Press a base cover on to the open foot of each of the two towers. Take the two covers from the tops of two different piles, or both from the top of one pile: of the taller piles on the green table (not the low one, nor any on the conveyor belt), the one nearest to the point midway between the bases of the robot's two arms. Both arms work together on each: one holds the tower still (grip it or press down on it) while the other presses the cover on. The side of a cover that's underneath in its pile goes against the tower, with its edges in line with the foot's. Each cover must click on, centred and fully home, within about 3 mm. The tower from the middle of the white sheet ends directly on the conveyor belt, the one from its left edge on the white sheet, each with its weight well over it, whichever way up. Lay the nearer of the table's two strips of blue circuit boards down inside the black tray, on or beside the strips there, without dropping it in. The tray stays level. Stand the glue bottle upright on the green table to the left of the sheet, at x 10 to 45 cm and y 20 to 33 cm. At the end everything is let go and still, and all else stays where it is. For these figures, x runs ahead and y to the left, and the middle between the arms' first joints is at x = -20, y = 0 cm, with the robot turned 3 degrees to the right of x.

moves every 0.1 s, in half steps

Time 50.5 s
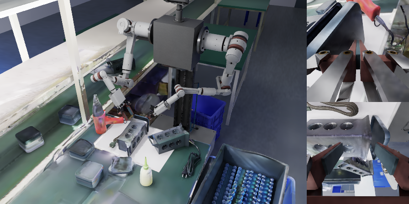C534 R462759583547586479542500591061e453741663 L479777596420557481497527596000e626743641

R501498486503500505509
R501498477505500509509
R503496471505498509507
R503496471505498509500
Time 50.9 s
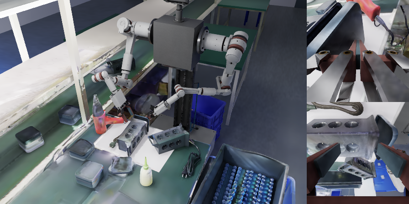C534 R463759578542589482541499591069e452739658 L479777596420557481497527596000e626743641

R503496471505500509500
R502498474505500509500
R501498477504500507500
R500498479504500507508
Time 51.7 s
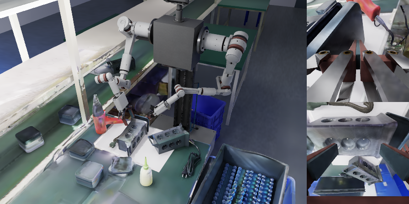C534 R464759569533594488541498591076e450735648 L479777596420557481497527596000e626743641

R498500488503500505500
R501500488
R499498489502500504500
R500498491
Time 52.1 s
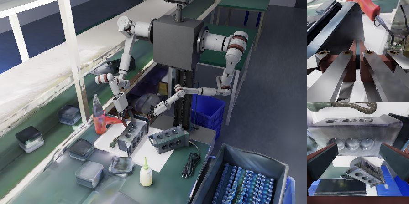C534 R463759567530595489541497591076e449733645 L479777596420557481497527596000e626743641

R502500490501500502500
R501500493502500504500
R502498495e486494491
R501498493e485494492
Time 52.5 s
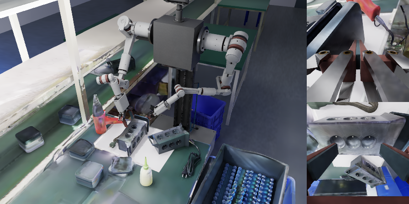C534 R464758565529595490541497591076e448732643 L479777596420557481497527596000e626743641

R497502495501500502500
R498502496
R500500496503500501500
R500498496
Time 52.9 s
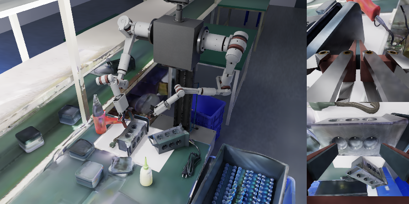C534 R463759564528596491541497591076e447731642 L479777596420557481497527596000e626743641

R502498495501500502500
R502500495
R500500496
R500500496501500502500e486496496
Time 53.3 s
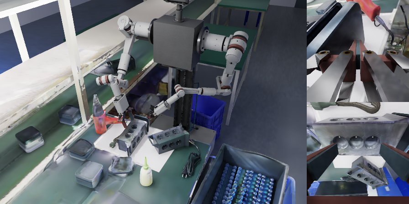C534 R463758564527596492541496591076e447730641 L479777596420557481497527596000e626743641

R500500496e486494494
R497500495502500504500
R500500496
hold
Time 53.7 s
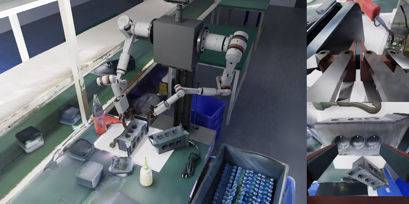C534 R463759563526596493541496591076e445729640 L479777596420557481497527596000e626743641

hold
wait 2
R502510499
R504518498
R505518497
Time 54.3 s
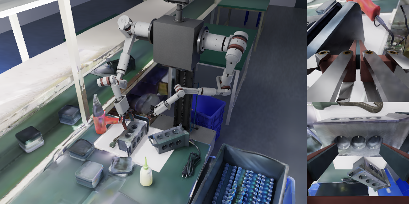C534 R463760562526596492541496591076e445730641 L479777596420557481497527596000e626743641

R504518500
R504516500
R504514498
R504512498
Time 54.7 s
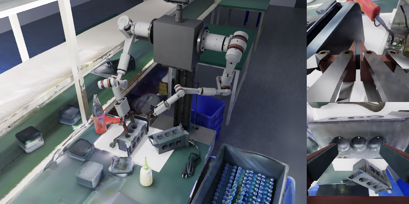C534 R464764561526596492542496591076e446731642 L479777596420557481497527596000e626743641

R503512501
R503512501e490504507
R502510499e489502506
R500508500
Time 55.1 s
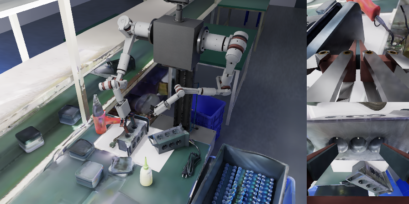C534 R465766562526596493541496591076e445731643 L479777596420557481497527596000e626743641

R502508499
R502508499
R500506500
R502506499
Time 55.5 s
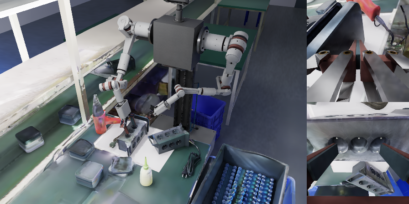C534 R465767561526596492541496591076e446732643 L479777596420557481497527596000e626743641

R503508501
R503508501
R502508499
R502508499
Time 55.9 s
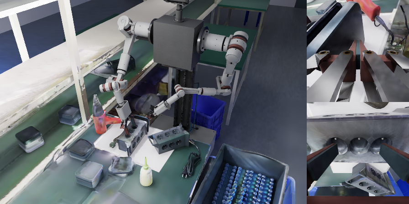C534 R466769561526596492542496591076e446732644 L479777596420557481497527596000e626743641

R503508501
R501506502
R500504500500498500486e490500503
R500502500500498500486e489500501
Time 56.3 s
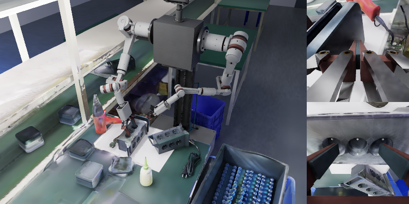C534 R467771561526596493540496591069e446732644 L479777596420557481497527596000e626743641

R498500501500500500489
hold
hold
hold
hold
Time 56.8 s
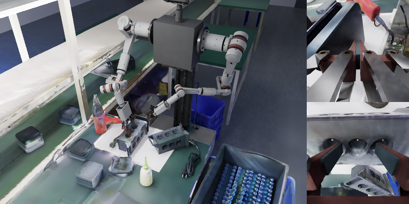C534 R466771562526596493540496591062e445732644 L479777596420557481497527596000e626743641

R500500500500500500484
R500500500500500500484
R500500500500500500490
hold
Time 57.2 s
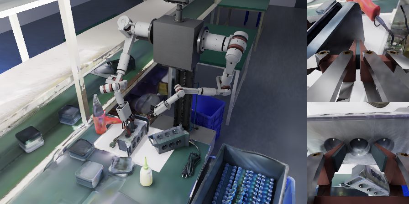C534 R466771561526596492541496591047e445732644 L479777596420557481497527596000e626743641

hold
hold
R500500500500500500484
R500500500500500500484
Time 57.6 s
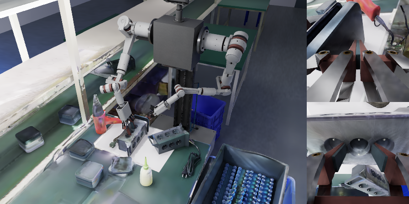C534 R466771561526596492541496591046e445732644 L479777596420557481497527596000e626743641

R500500500500500500485
R500500500500500500485
R500500500500500500485
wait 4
R502500499 L497500495
R504500498 L496502488
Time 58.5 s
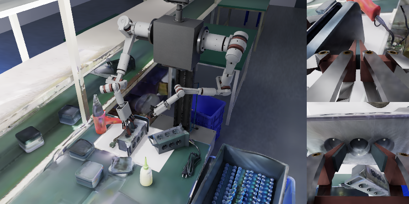C534 R466771561526596492541496591046e445732644 L479777595420557481497527596000e625743640

L496504488
R502500499 L496502493
L496502493
L496502493
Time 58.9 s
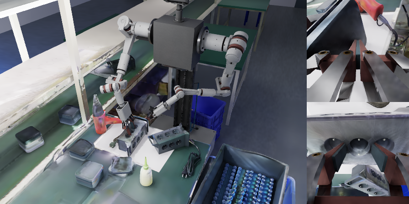C534 R466771561526596492541496591046e445732644 L478778594420557481497527596000e625744639

L496502493
L496502493
L497502495
L499500494
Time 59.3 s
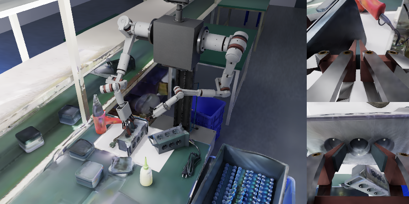C534 R466771561526596492541496591046e445732644 L478778592420557481497527596000e624744638

L497500495
L497500495
L498500496
L500500496
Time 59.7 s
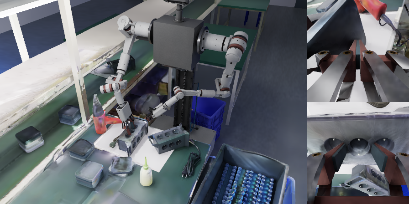C534 R466771561526596493541496591046e445732644 L477778592420557482497527596000e624744637

L499500494
Re489500501 L497500495
Re488500502 L497500495
L500500496
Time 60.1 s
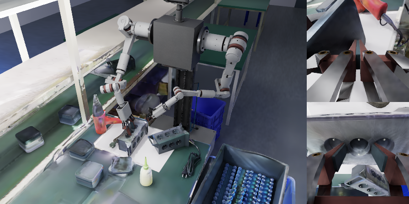C534 R466771561526596493541496591046e444732644 L477778591420557482498527596000e623744636

L500500496
L497500495
L497500495
L499500494
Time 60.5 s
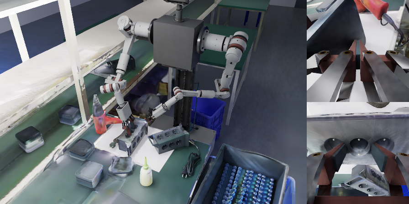C534 R466771561525596492541496591046e444732644 L477779591420557482498527596000e623745635

L499500494
hold
hold
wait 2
L505500509
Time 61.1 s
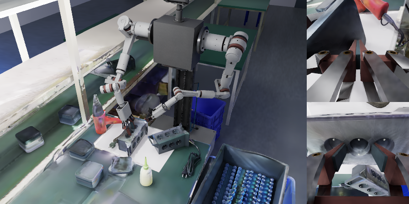C534 R466771561525596492541496591046e444732644 L476779590420557482498527596000e623745635

L510500519
L513500525
L512500527
L512500527
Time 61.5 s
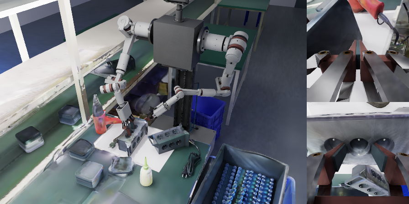C534 R466771561525596492541496591046e444732644 L479778594420557481497528596000e625743639

L508502519
R500488500 L513504511500502496514
R500476500 L520506512499504494508
R500474500 L520504512500506496506
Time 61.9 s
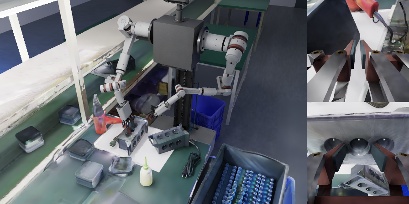C534 R466769562525597494541495591046e443731643 L482779597421559482499528596008e627743640

R500472496 L523506513501506493500
R501478497 L518504509502504495500
R499482498497498506490 L518504504501506493508
R496484497496496509490 L524508499501510488508e501504486
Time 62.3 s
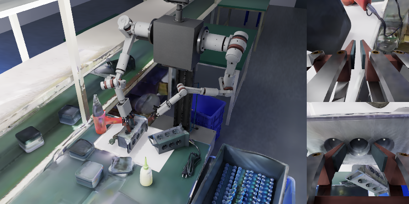C534 R466765562523597493541497591046e443730642 L486781599424563486505527596009e629743638

R496482497496494509490 L525506496502510490506e500504487
R496482497497494511490 L525506496502508490500
R498486496498496508490 L520506499500508491500
R495486496495494512490 L520502494500510491510
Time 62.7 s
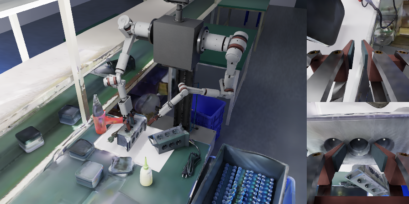C534 R466761561516598492538502592046e443729640 L492782599429570493515525596015e629745634

R494486497493492517490 L524502490501512488510e486506478
R494486497493492517490 L522500486500514487506e479506482
R494488497494494514490 L517500489501510488500
R495488498495494516490 L511494483500510491510
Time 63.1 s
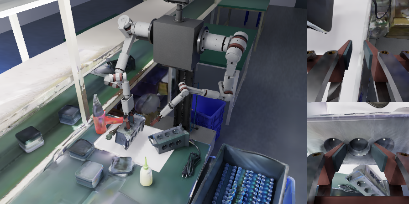C534 R464758561504599488534510594046e442728639 L497783597436577500527522594024e627746628

R495486498494492519490 L517494480501514488510
R494484497492492520490 L516492475498514488507e469506462
R495488496494494514490e487494493 L509492479498510492500e473502483
R496490497496494514490e487492493 L506490481501508493510
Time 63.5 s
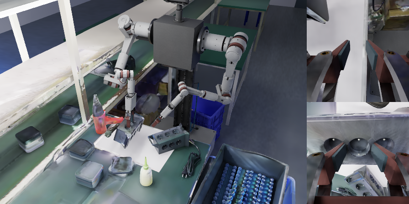C534 R463756561492598484528518594046e441727638 L500783594443582506538520591033e621748620

R493488499495494516490 L509488479500512491510
R495488498495492516490 L509486475497514490506
R496488500495492516490 L509486475499512489500
R496488500495494516490 L507484474500512491510
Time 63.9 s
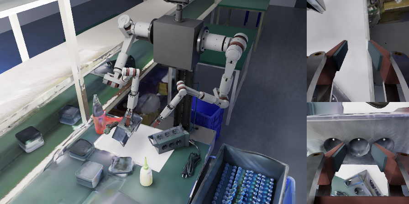C534 R462754561481596480522524595046e439727636 L503780589451587511548516586042e615748610

R496488500496494514490 L505482475498512492510
R496490500496494514490 L505484475498512492507
R496490500495494516490 L506484477499512494500
R496490500496494514490 L504486478497508495500
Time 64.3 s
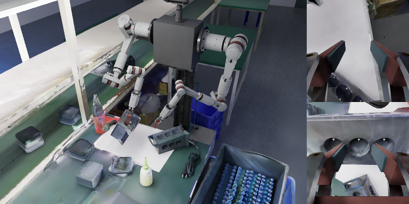C534 R461752562472593476516529594046e439726636 L505777584457589514556514581049e609747601

R498490501497496511490 L505486479497508495510
R499492503498496513490 L507484478499510494510
R498492501496494514490 L506484477498510492507
R496490502496494514490 L503482476498512492500
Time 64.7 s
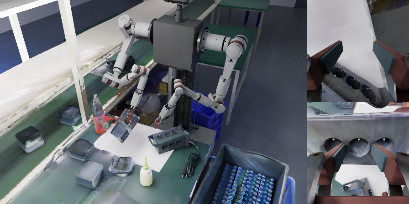C534 R461750562464589473511533594046e438725635 L506774580464592516564511576058e605746594

R497490504499494514490 L505482475499512494500e482488449
R498494501498496510490 L502488483498506496500e495492462
R498494501498496508490 L503488485498506496510
R497492504497496511490 L508486480497510495510
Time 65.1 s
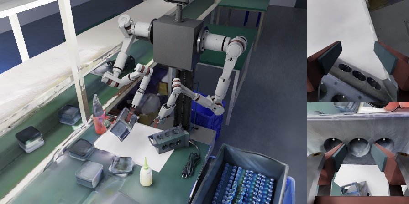C534 R460749563459586471507535594046e438725634 L507771577468593518568510572061e601744587

R497492504496496514490 L507484476497510495507
R497492504496496514490 L506484477499510494500
R497492504498496513490 L506484477499510494500
R499494503498496510490 L504486482498508496500e495486460
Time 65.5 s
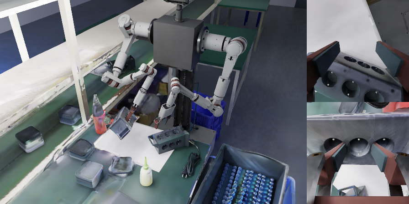C534 R459748564451581468501538593046e437724634 L509767572474595519575507566067e597741579

R500494504498496510490 L506488481498508496508e496486459
R498492505498496513490 L510488476496510493508
R498492505498496513490 L508486477496510493506
R499492507498496513490 L508486477497510495500
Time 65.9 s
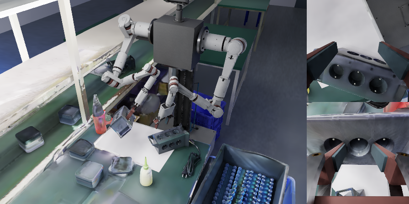C534 R459746565445576465497539592046e437724633 L511765568479596519579505561074e595738572

R499492507497496515490 L510486476497510495500
R500494504497496511490e515512510 L507488483500508496500
R501496506498496510490e518516513 L508490480500508496500e497482465
R502496512499498512490 L510492476497510495500e497480461
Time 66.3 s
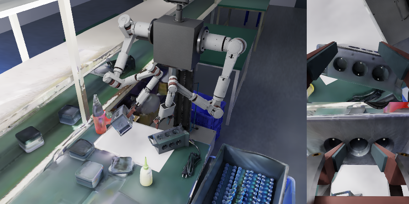C534 R459745568439570463491541591046e439726635 L513762563485597519584502554074e594734565

R501494511499496514490 L513492473496510493500
R500494509499496514490 L512492476498510492500
R501494511498496513490e516516517 L512492476496510493500
R501494506498496510490e521522523 L509494482497508495500
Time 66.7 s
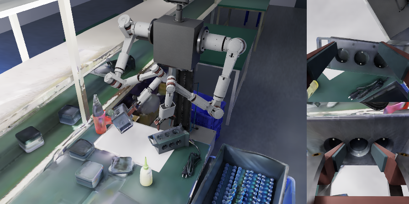C534 R459744570433562460485542590046e441727636 L515761559492598518588499547074e592730559

R502500512500498509490 L509496484500508496505
R500496513498498513490 L513496477499508494505
R500494513498498513490 L514496475496510493500
R501496515499498514490e520522525 L515496476499510494500
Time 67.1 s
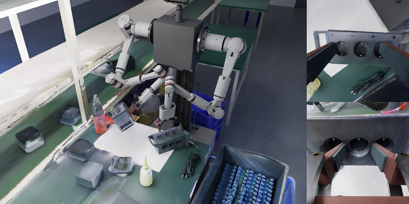C534 R459743572429557459482542589046e442728637 L518760555497598517591496542077e591728556

R501496515499498514490e526528536 L516496475499510494500
R503500514500498509490 L510498481497508495500
R502498517498498513490 L504498491
R501496524497498515490e520524533
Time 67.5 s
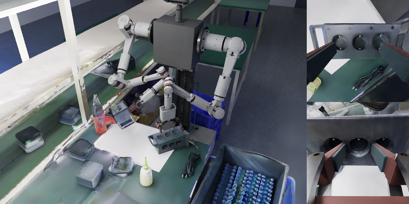C534 R458742576423547457476542588046e445732643 L520760551501599516593493537077e591726553

R501496527498498517490e526530545
R503500530499500516490
R503500519499500512490
R502498517498500510490e521522539
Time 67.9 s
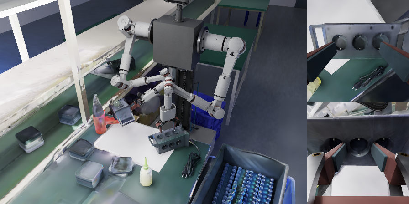C534 R459742581419538456472542587046e448736649 L520760551501599516593493537077e591726553

R501498522499500512490e527530556
R501504531502502512490
R500500530500500513490
R501500527499500514490e532528569
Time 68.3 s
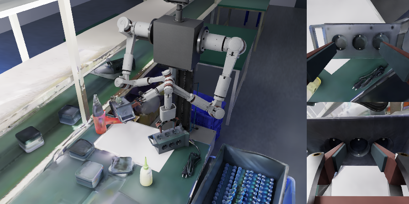C534 R459741586416531456470540586046e453741658 L520760551501599516593493537077e591726553

R500504525501502511490e531522563
R499506528502502508490
R499502528500502509490
R498500526500502509490e525514555
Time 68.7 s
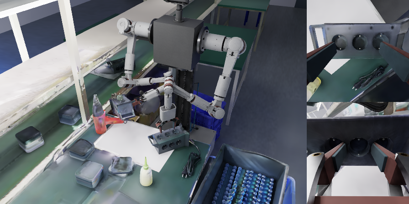C534 R459742592413524457468539586046e458745670 L520760551501599516593493537077e591726553

R496502527501502511490e527514560
R496506531501504511490
R497504529500504509490
R498500526500502509490e525508555
